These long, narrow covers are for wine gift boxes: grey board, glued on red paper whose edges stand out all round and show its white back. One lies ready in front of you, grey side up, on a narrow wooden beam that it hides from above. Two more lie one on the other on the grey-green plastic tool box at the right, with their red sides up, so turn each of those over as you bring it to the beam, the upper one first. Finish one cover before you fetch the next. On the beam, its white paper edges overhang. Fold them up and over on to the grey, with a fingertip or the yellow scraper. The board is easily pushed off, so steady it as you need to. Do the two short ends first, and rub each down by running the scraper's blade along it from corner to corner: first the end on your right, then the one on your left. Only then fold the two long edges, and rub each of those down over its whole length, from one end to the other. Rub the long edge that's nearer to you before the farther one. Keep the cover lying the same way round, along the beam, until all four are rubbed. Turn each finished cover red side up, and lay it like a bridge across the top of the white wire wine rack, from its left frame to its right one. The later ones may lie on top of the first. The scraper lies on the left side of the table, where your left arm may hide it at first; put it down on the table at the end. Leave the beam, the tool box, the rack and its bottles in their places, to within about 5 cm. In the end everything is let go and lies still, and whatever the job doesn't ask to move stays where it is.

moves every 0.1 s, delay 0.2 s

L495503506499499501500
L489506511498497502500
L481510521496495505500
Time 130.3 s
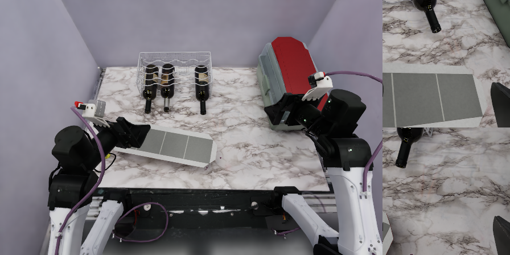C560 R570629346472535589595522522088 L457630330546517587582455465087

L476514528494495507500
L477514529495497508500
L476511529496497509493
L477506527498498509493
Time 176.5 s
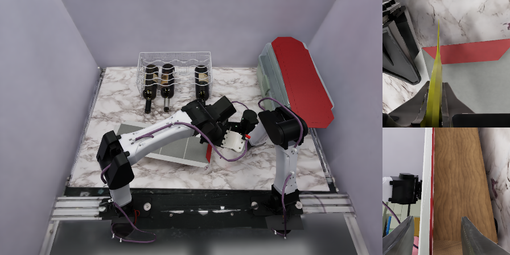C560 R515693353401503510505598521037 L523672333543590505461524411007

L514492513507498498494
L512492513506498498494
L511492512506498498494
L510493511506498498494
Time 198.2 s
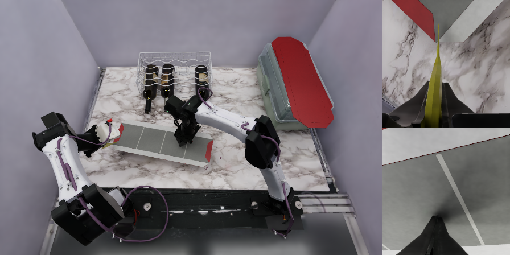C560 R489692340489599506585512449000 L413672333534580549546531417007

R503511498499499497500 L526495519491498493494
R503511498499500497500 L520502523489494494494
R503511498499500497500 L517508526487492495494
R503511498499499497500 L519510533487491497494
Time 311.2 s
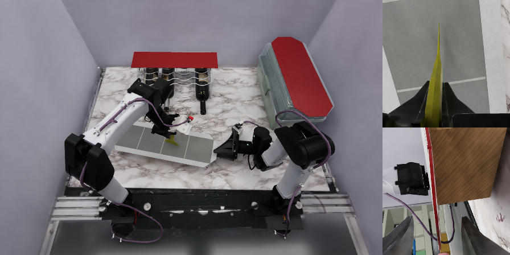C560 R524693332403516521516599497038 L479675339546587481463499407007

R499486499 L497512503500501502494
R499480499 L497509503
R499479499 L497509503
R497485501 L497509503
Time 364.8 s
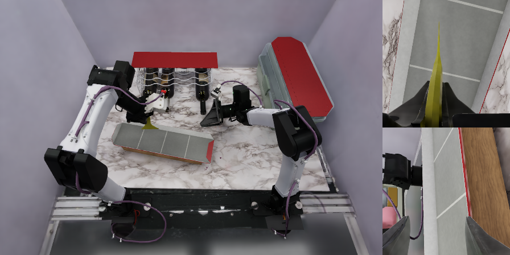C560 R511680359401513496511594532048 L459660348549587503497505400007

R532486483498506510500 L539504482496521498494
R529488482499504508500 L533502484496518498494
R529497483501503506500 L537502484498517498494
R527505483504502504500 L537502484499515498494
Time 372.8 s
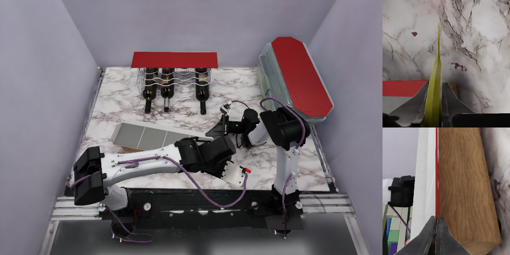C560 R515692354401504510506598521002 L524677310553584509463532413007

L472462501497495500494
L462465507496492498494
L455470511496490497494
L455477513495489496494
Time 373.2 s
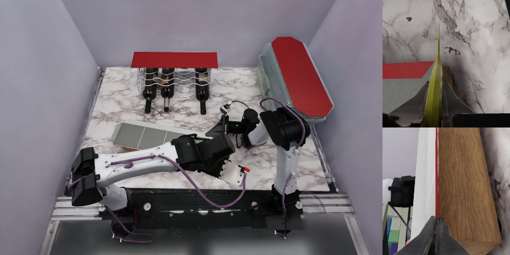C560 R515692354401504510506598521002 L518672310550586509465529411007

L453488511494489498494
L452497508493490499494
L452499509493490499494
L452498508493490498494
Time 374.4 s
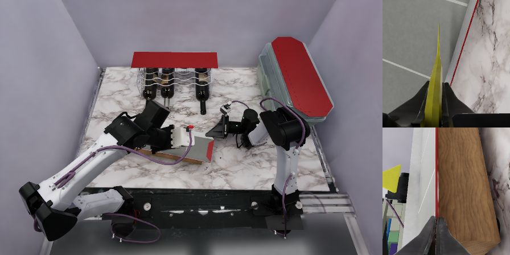C560 R515692354401504510506598521002 L475666328549584521508519402007

L460498503495497496494
L461498503495497496494
L462497504495497496494
L463496505495497496494
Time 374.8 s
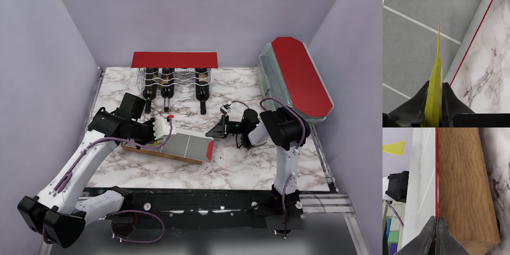C560 R515692354401504510506598521002 L460666333548585524521515404007

L464494507495498495494
L465491510496497495494
L466490510497497494494
L467490510498497494494
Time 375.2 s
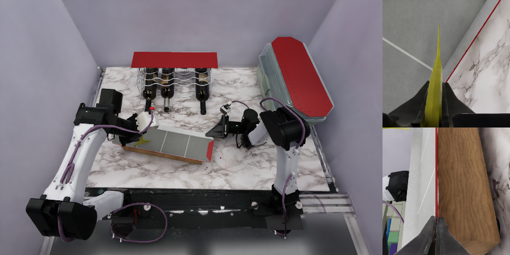C560 R515692354401504510506598521002 L445668337545586524533509406007

L466490510498497494494
L466490510498496494494
L466490511498496494494
L467491511498495494494
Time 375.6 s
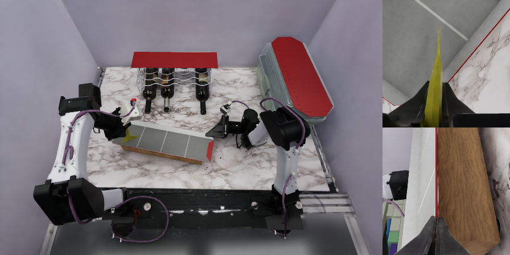C560 R515692354401504510506598521002 L432668342544586526543505410007

L467491511498495494494
L467491511498494494494
L470490510498495494494
L480490507499497494494
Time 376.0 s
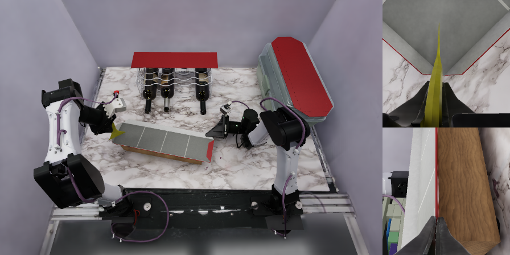C560 R515692354401504510506598521002 L418668347542586528553502415007

L486493505499498494494
L491495503499498494494
L491495503500498494494
L492495503500498494494
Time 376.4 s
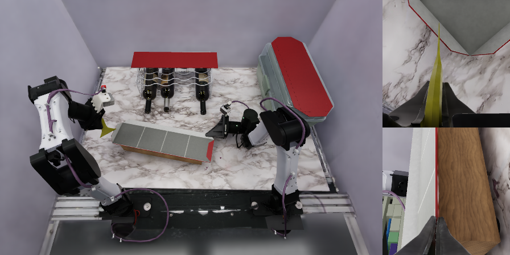C560 R515692354401504510506598521002 L409668350541586529558499418007

L494494503501499494494
L496493503501499495494
L501492501501500495494
L502494501501501495494
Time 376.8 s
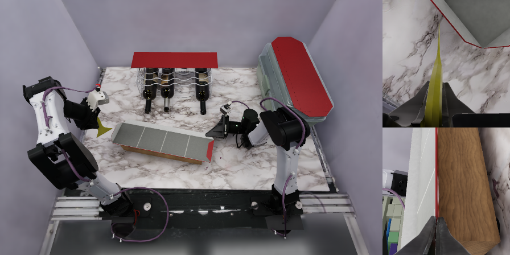C560 R515692354401504510506598521002 L404669351541586529561498421007

L502496500501501495494
L500498501501500495494
L500498501501500495494
L502496501502501496494
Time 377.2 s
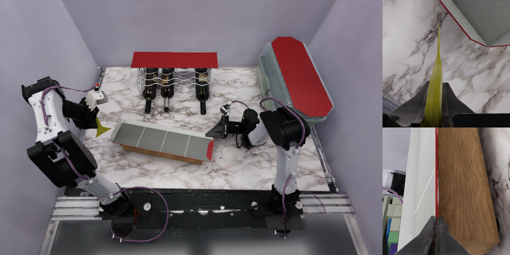C560 R515692354401504510506598521002 L403670352541586529562496421007

L504495502502501496494
L504494502503501496494
L504493501502501496494
L505494501502501496494
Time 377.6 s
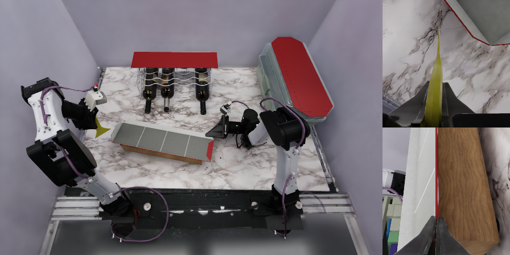C560 R515692354401504510506598521002 L403671352541586529562496422007

L504494500502501496494
L504495500501501497494
L503496499
L502498499
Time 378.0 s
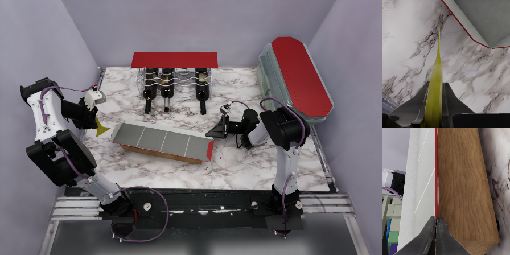C560 R515692354401504510506598521002 L403670352544585530562496422007

L502499499
L501500499
hold
hold
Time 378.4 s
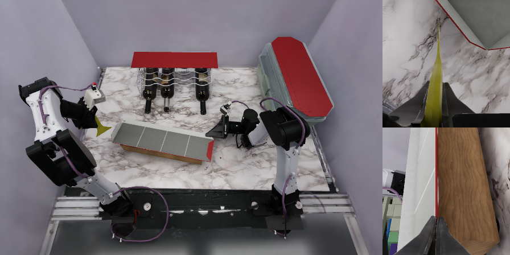C560 R515692354401504510506598521002 L404669352545584530561495421007

hold
R500498501
R500497501
R500497501500500500537
R500497501500500500537
R500496501500500501530
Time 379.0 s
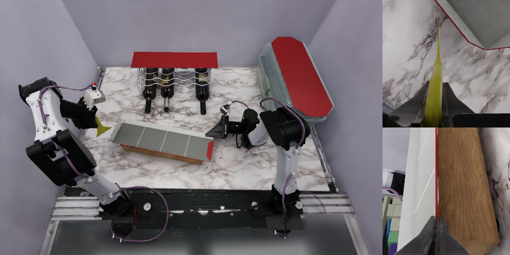C560 R515692353401504510506598520007 L404669352545584530561495421007

R500490503503500502500
R500487505505500503500
R500486505505500503500
R500486505505500503500
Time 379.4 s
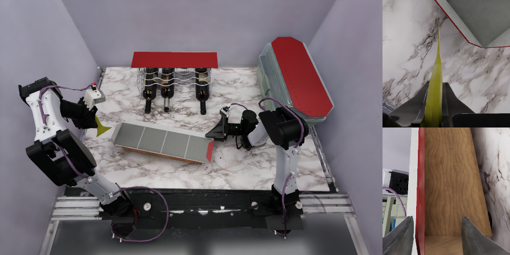C560 R515695352401507510508598516038 L404669352545584530561495421007

R500487505505500502500
R500489504504500502500
R504491504504500501500
R509492503503500501500
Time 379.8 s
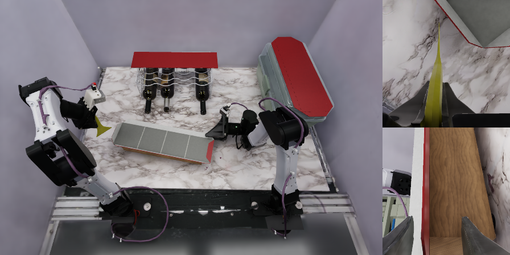C560 R515694353401505510507598517038 L404669352545584530561495421007

R518494502
R527497500
R535498499
R537500494
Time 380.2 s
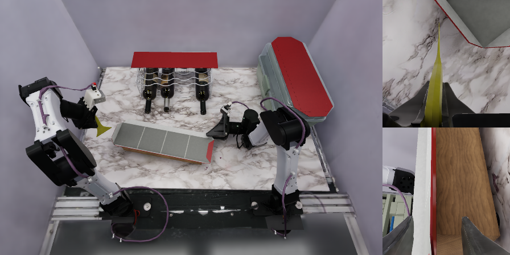C560 R518692354401504510506598519038 L404669352545584530561495421007

R531489490501499499494
R525479488500499499494
R512469486498500496489
R504466485495501493492
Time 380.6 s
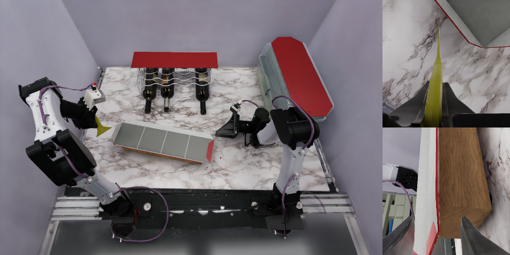C560 R528688354401503512506598521033 L404669352545584530561495421007

R496480484489504487491
R492497485483508482500
R487514488478511477495
R485522489476512474500
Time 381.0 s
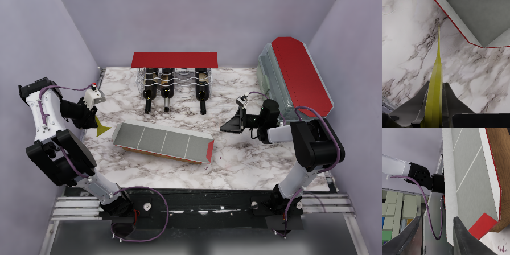C560 R529673351401508515512596526023 L404669352545584530561495421007

R487524489477513472495
R490522489479514471500
R491519489480514471495
R492517489481514471500
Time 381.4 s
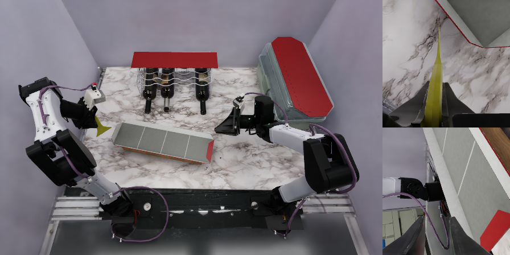C560 R522674348407531521533594507018 L404669352545584530561495421007

R493516489482514471495
R495516488481514471500
R496515488481515470495
R497513488482515470500
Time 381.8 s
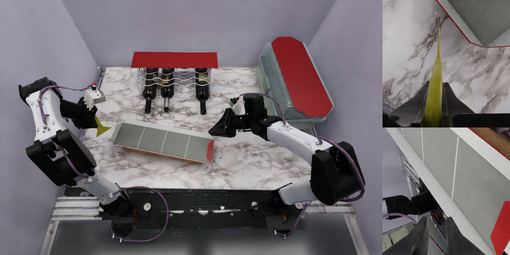C560 R517674346419554524554584492013 L404669352545584530561495421007

R498514487482515470500
R499518487481516469500
R500523486480516468500
R501523485479516468500
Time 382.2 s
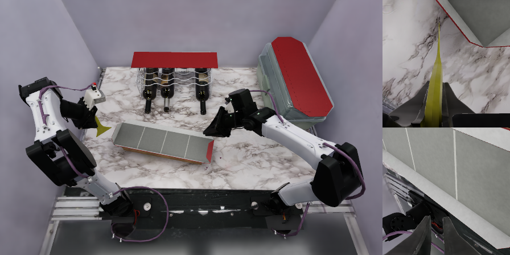C560 R511671344435572526568570478011 L404669352545584530561495421007

R503521484480516467500
R505518484481515467500
R505518484482515467495
R506519482482514467495
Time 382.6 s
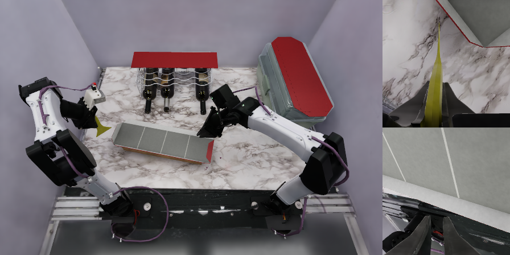C560 R506671342456587521578549461010 L404669352545584530561495421007

R499527485484511470491
R493533487486508473500
R488539491489504478500
R485541495492502482500
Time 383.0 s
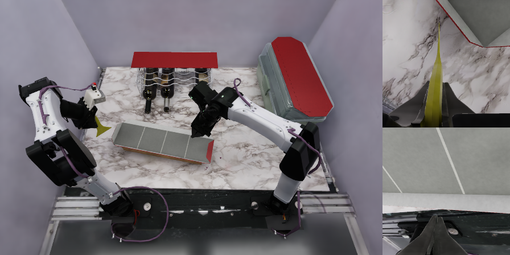C560 R499673341475596513581528449000 L404669352545584530561495421007

R485537497495500486500
R488531499496499489500
R491527498497499490500
R499521497497499491500
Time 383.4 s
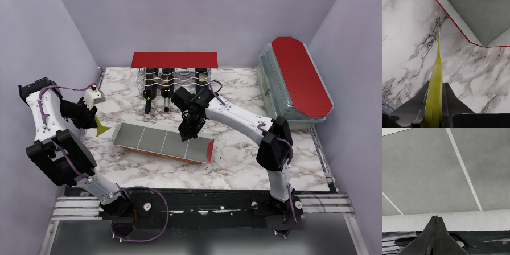C560 R489682341482598509583520448000 L404669352545584530561495421007

R506523495498500491500
R511525494497500491500
R512526494498500491500
R513529494497500491500
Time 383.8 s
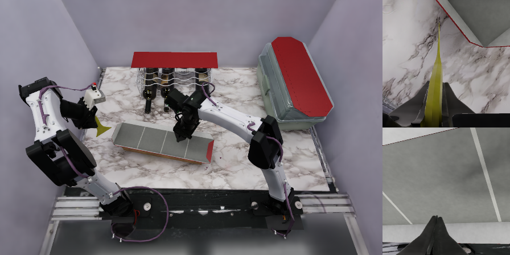C560 R486685342482598509583520448000 L404669352545584530561495421007

R513529493497500491500
R512527494498499491500
R513527494497499490500
R515527493497500489500
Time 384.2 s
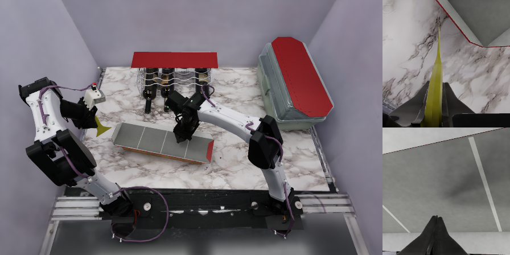C560 R486688342482598509583519448000 L404669352545584530561495421007

R516528492496500488500
R517528492496500488500
R516526492496499488500
R516524492496499489500
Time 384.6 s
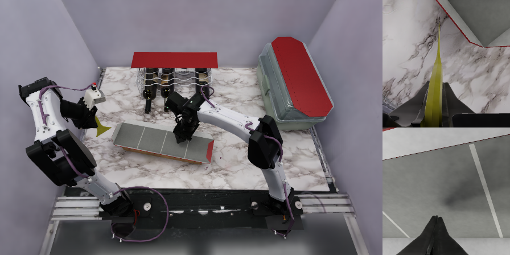C560 R486689342483598509583519448000 L404669352545584530561495421007

R516522492496499489500
R515521492497499489500
R515521492497499489500
R515519491496499490500
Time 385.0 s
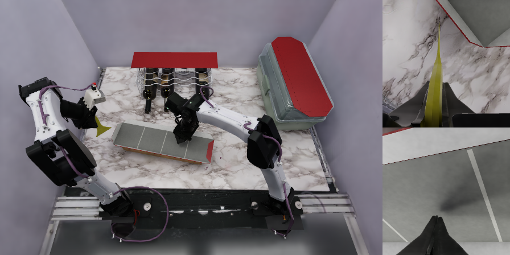C560 R487690343484598509583518448000 L404669352545584530561495421007

R513514491497499492500
R511512493497499493500
R511512493497499493500
R511512493497500493500
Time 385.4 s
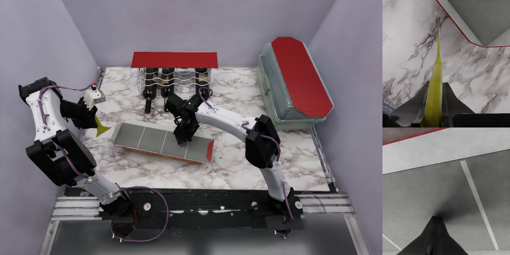C560 R487692342486599508584516448000 L404669352545584530561495421007

R511512493497499493500
R511512493497499493500
R511512493497499493500
R511512493497499493500
R511512493497499493500
R511512493497499493500
R511512493497499493500
R511512493497499493500 L500509500501501500494
R511512493497499493500 L501518500502501500494
R511512493497499493500 L503521499502501501494
R511512493497499493500 L507520497
R511512493497499493500 L510508498503501503494
R511512493497499493500 L513500498504500505494
R511512493497499493500 L518494496504500506494
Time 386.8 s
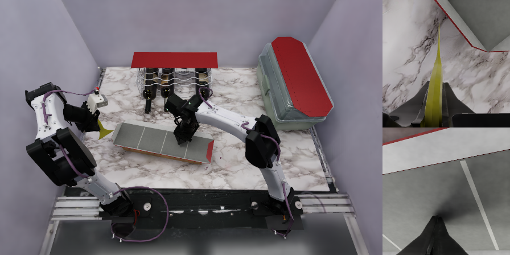C560 R487692342486599508584516448000 L404676352545584529561494421007

R511512493497499493500 L520492495504500507494
R511512493497499493500 L520495493503499507494
R511512493497499493500 L521499493502499507494
R511512493497499493500 L523502493501498505494
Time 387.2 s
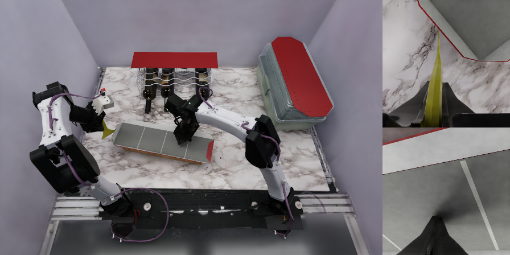C560 R487692342486599508584516448000 L409674351540586532560502420007

R511512493497499493500 L524504492500498504494
R511512493497499493500 L522507492
R511512493497499493500 L519508492
R511512493497499493500 L513508494
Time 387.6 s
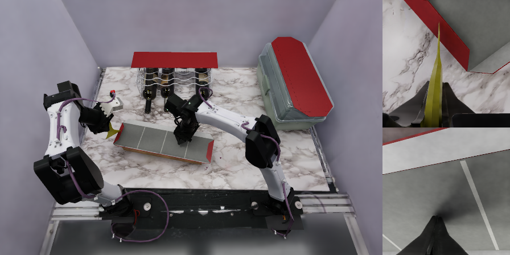C560 R487692342486599508584516448000 L416674350536588533560505420007

R511512493497499493500 L509507496
R511512493497500493500 L505501497
R511512493497499493500 L503496498
R511512493497499493500 L503490502503501501494
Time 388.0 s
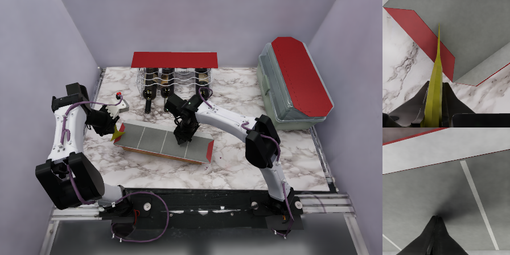C560 R487692342486599508584516448000 L419676349535588532561505421007

R511512493497499493500 L503485506506503501494
R511512493497499493500 L503484515510507502494
R511512493497499494500 L503485520513509503494
R511512493497500493500 L505489520513510503494
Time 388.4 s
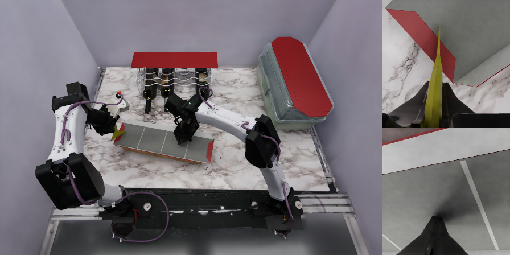C560 R487692342486599508584516448000 L419674350534588534561507421007

R511512493497499493500 L505492522514510502494
R511512493497499493500 L505492522513510502494
R511511493497499493500 L505494521513510501494
R511512493497499493500 L506495519512509501494
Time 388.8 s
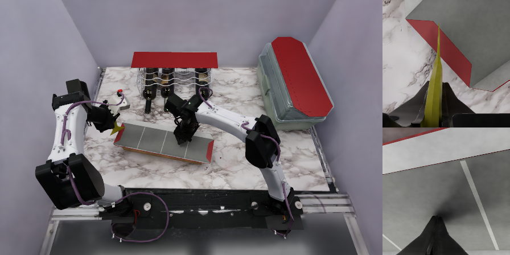C560 R487692342486599508584516448000 L419673354534586539556515419007

R511512493497499493500 L506496518511509500494
R511512493497499493500 L507498516510509500494
R511512493497500493500 L508499515509509500494
R511511493497499494500 L508501513508508500494
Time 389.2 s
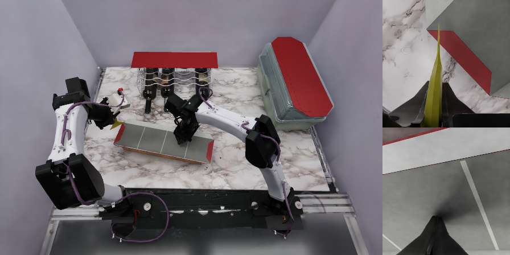C560 R487692342486599508584516448000 L419671358534583544552522417007

R511512493497499494500 L507502509506506499494
R511512493497499493500 L507503506504505499494
R511512493497499493500 L507504504503505498494
R511512493497499493500 L507505503502505498494
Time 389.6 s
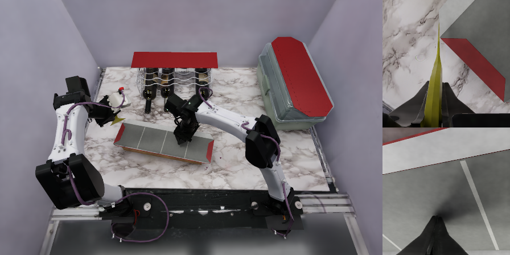C560 R487692342486599508584516448000 L419670361534582547549527417007

R511512493497499493500 L507505502502504498494
R511512493497500493500 L506504502501504498494
R511512493497499493500 L504503501
R511512493497499493500 L502500502
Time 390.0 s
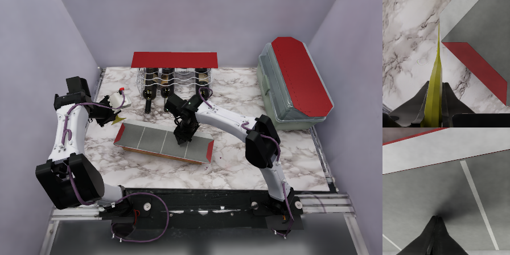C560 R487692342486599508584516448000 L420671361536581546547527416007

R511512493497499493500
R511512493497499493500
R511512493497499493500
R511512493497499493500
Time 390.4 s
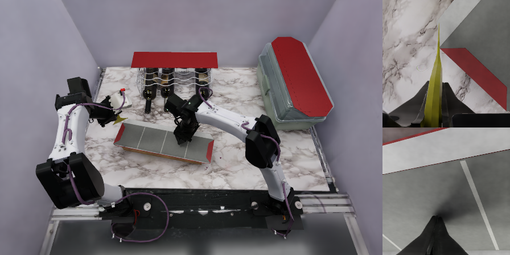C560 R487692342486599508584516448000 L421672362538580546546527415007

R511512493497499493500
R511512493497499493500 L499504500
R511512493497499493500 L500509500501499499494
R511512493497499493500 L500514500
R511512493497499493500 L500518499
R511512493497499493500 L499515498500499500494
R511512493497499493500 L498514498499499500494
